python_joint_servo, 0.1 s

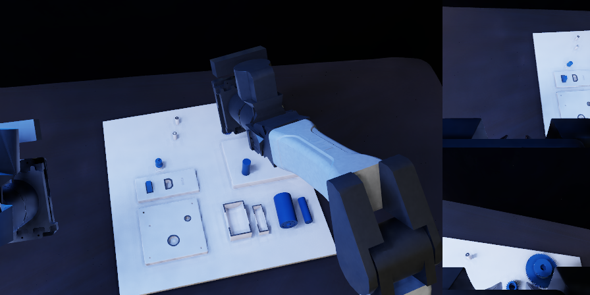R joints 14 129 95 3 1 0, 591 -108 78, 84 19 -52, 22 -98 1, 31. L joints -9 81 73 -43 -6 -7, 346 210 190, 63 1 -78, 2 -100 0, 23. Camera -3 3 823, 57 -9 -82, -15 -99 0
right.servo_j([0.243, 2.246, 1.656, 0.048, 0.021, 0.001])
right.gripper.move(0.031)
left.servo_j([-0.151, 1.417, 1.272, -0.753, -0.107, -0.129])
left.gripper.move(0.023)

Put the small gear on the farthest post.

right.servo_j([0.242, 2.273, 1.622, 0.076, 0.008, 0.003])
right.gripper.move(0.030)
